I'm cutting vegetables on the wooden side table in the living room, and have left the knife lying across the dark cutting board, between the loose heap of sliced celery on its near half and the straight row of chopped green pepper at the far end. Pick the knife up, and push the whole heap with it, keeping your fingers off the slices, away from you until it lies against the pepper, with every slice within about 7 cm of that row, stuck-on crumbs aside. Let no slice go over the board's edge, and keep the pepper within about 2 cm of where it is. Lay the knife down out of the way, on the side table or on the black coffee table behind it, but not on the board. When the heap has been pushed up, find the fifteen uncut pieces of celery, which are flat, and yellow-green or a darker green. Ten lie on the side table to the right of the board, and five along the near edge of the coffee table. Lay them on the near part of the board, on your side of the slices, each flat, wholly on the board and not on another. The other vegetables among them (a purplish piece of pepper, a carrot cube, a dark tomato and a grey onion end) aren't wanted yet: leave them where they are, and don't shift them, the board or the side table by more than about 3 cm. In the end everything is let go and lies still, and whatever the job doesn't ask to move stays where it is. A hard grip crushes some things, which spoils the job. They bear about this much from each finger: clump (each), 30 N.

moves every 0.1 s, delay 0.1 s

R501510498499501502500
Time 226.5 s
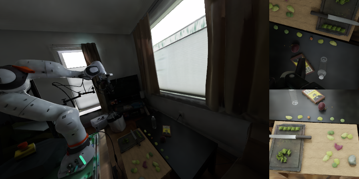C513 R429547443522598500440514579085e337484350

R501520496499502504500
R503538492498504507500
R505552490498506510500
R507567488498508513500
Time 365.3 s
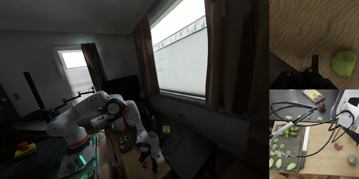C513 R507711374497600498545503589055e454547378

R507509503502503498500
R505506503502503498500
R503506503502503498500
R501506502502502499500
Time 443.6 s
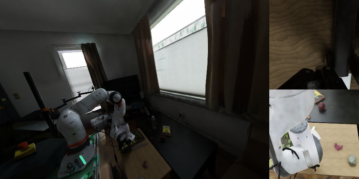C513 R445713425500600500474500597023e435545419

R504496493499499500490
R505496492500498500490
R505495493
R505495494500497500490
R504496496500497500490
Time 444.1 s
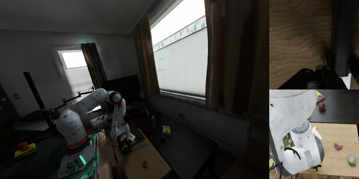C513 R446713423499600500473500596023e436545418

R503496498500497500490
R503496499500497500490
R503496499500497500490
R503497498500497500490
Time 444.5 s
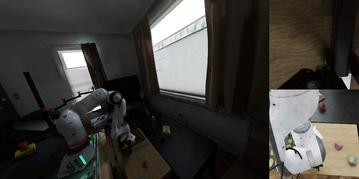C513 R446713422499600500471500596023e436545418

R503497498500497500490
R503497498500496500490
R504497498500496500490
R504497497500497500490
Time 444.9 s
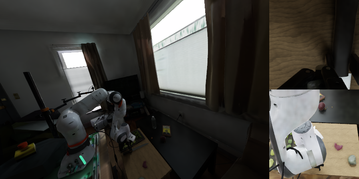C513 R446713422499600500468500595023e437545417

R504498497
R504498498500497500490
R503498498500497500490
R503498498500497500490
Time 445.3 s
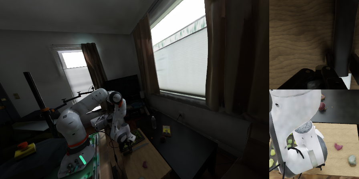C513 R447713421499600500466500594023e437545417

R503498499
R503498499
R502498499
R502498500
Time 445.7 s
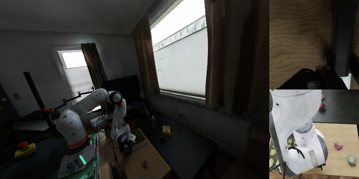C513 R447713421499600500465500594023e437545417

R502499500
R502499501
R502499501
R502499501
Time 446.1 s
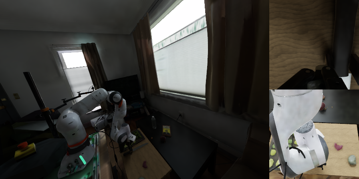C513 R447712420499600500464500593023e437545417

hold
hold
hold
hold
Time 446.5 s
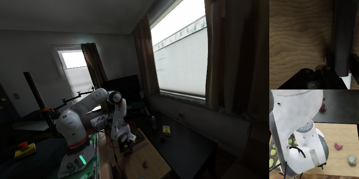C513 R448712421500600500464500593023e437545417

hold
R499500500500500500519
R499500500500500500519
R499500500500500500519
R499500500500500500511
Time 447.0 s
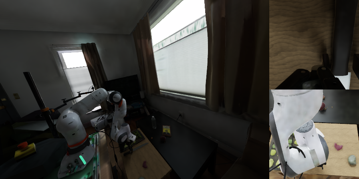C513 R448712421500600500464500593041e437544417

R499487500
R500474500
R498450501
R496429501
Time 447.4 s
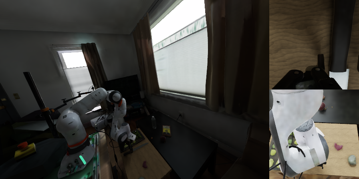C513 R448708421500600501464500593043e436539416

R485416509499500501540
R474410516498499502540
R462411526498499502540
R453414534497498502530
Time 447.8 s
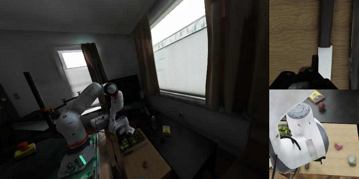C513 R447686427501600503463498593065e429519413

R449418538497498501521
R449420539497499501512
R450422538497499501500
R453422537
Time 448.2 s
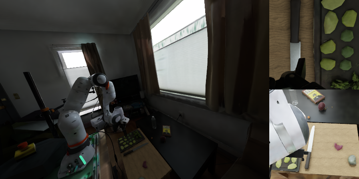C513 R433664441500600502459498591085e412498409

R457425534498500500500
R459429532
R466443524
R472457517498501500500
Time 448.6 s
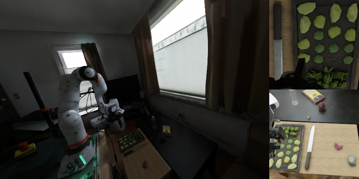C513 R423644453500600501457499590085e397485400

R481474508
R487487503
R489496500
R490499500
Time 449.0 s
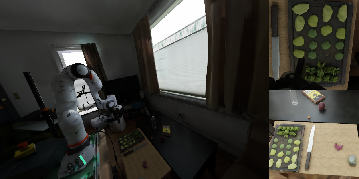C513 R421638455502600501457500590085e390481395

R490500501
R491499502
R492499503
R494498503
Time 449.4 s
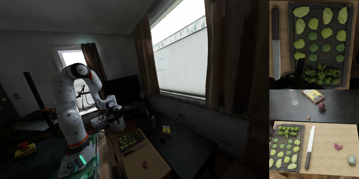C513 R419638454500600500458500591085e389480395

R497498502
R500498502
R502499501
R502500501
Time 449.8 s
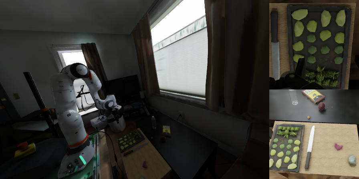C513 R418638455500600500458500591085e389480394

hold
hold
hold
hold
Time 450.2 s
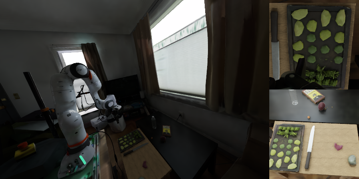C513 R418638455500600500458500591085e389480394

hold
hold
hold
hold
